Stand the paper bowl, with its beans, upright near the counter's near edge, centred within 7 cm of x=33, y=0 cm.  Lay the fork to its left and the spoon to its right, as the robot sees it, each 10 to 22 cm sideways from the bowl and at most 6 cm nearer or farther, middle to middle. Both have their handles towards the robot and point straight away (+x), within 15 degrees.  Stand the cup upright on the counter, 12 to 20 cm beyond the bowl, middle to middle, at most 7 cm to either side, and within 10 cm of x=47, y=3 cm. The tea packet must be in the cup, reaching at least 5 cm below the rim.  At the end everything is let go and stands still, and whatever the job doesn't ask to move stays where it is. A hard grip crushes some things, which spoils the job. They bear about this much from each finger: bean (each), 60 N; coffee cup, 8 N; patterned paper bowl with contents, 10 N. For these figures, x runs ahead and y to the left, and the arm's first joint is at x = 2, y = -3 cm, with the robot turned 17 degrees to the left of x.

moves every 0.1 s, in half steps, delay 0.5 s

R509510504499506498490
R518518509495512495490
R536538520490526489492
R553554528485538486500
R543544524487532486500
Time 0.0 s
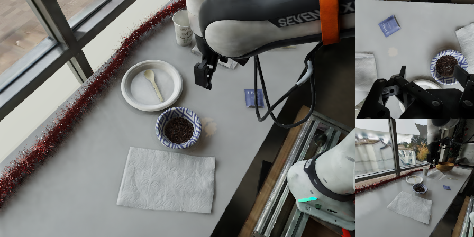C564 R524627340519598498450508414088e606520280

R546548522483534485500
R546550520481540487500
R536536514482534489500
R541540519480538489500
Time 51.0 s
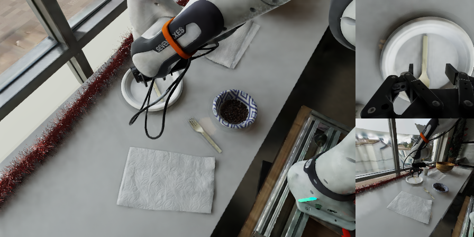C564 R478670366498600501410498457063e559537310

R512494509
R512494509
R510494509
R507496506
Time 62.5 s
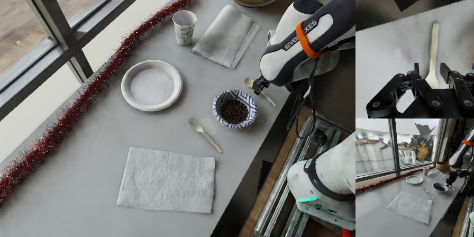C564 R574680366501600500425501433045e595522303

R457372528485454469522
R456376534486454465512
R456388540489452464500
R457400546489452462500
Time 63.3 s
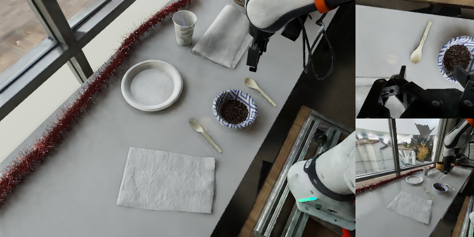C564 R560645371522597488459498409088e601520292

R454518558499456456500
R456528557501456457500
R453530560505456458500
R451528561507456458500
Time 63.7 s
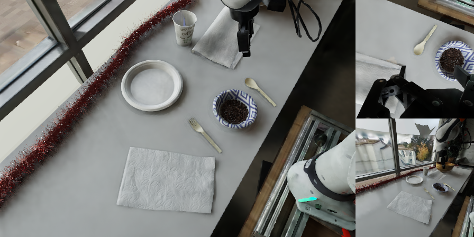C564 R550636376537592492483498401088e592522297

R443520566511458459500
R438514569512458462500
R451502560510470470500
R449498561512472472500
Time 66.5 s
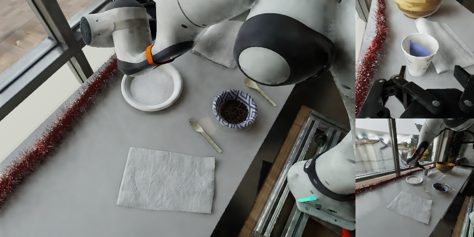C564 R494654413561552560571497429088e540559317

R503468519512500495500
R502474515509502496500
R502484509506502500500
R501494504
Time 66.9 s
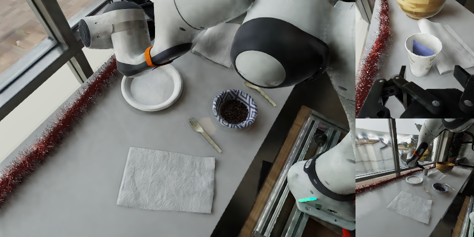C564 R493654413561551561571497430088e539560317

hold
hold
hold
hold
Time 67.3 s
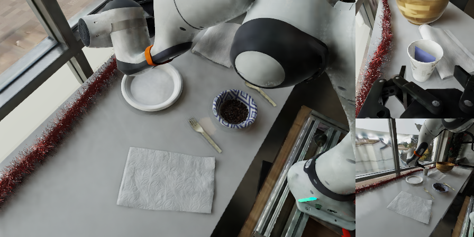C564 R493651416562547563572498430088e539560317

hold
R505512503
R508524508
R518548517
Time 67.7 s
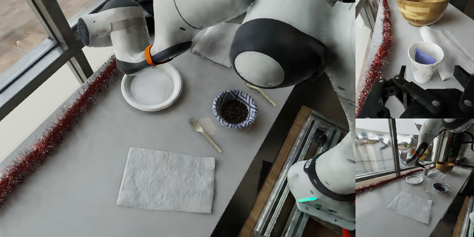C564 R494651416562547563571499430088e539560317

R524568527
R528576534
R529576541
R531564541
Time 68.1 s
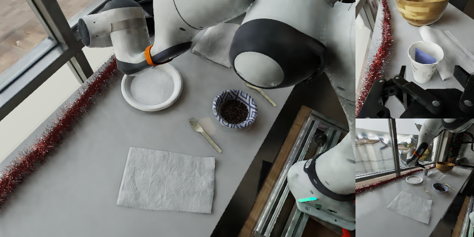C564 R494651416562547563571500430088e539561317

R529550541497496505500
R525536538497496505500
R520528532497496505500
R518520525497498505500
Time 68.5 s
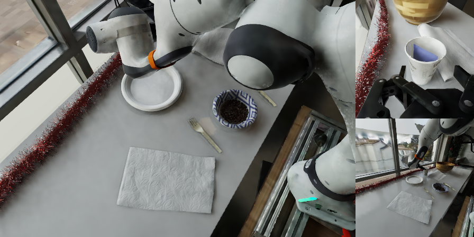C564 R498659419564545562570499429088e538564319

R513518520497496505500
R512516518497496505500
R512516518497496505500
R509516513497496505500
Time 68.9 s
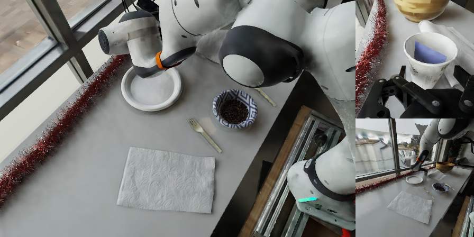C564 R503665425564544563570499429088e538567322

R506516508497496505500
R503514505497496505494
R501512502497496505494
R501512502497496505495
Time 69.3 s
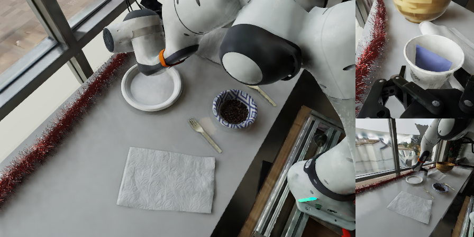C564 R505666427564544563570499429088e538568323

R501512502496498507500
R507504496497498505500
R511492490
R509480488
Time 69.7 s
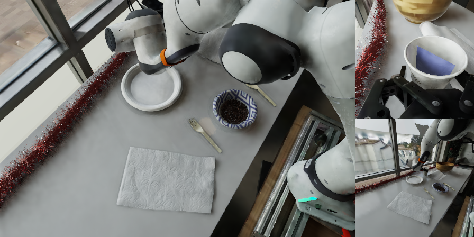C564 R506666428564544563570499429085e538568324

R508468486
R506462487
R506460487
R503452488
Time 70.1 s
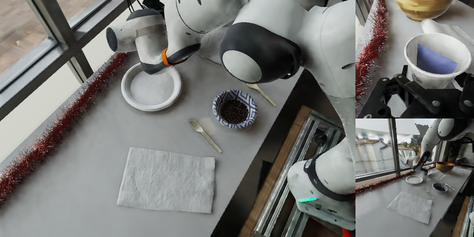C564 R506668429563546563571500430082e539568324

R503446488
R504436486
R506430487
R508444486495498497500
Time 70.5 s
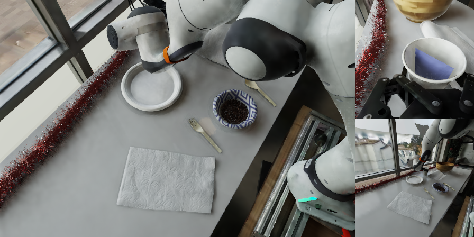C564 R507665429562546563571501429082e540565323

R508458484495500495500
R510474484495500495500
R510484484496500493500
R508488484496500493500
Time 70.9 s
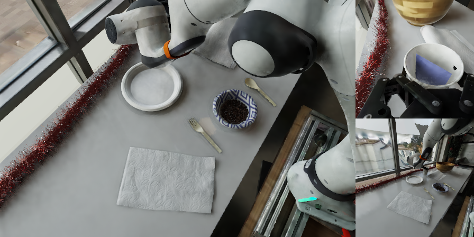C564 R506659429561547563571503430082e542561322

R508486486498500493500
R506486487
R504488491
R503492495
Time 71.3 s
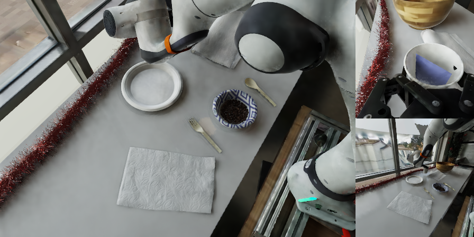C564 R506655429561548564571503430082e543559321

R502496499
hold
hold
hold
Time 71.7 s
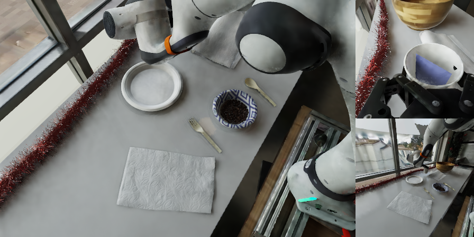C564 R507654428562547563571500430082e543558321

hold
hold
hold
hold
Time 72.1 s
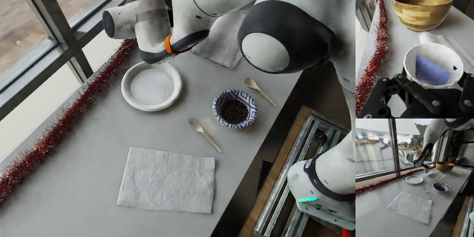C564 R507653427562546563571499430082e543557320

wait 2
R502502492
R505502481
R511502459
R514500438
R521496414
R527492399
R526490408
R529488406
R531488405
R532490411
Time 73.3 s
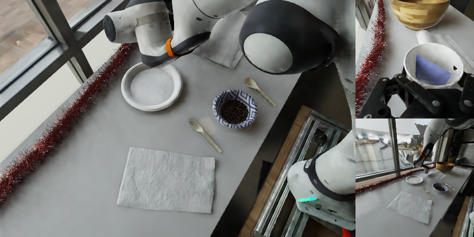C564 R508655422563546563572498430082e544555318

R533490405
R534490401
R530490409
R531490405
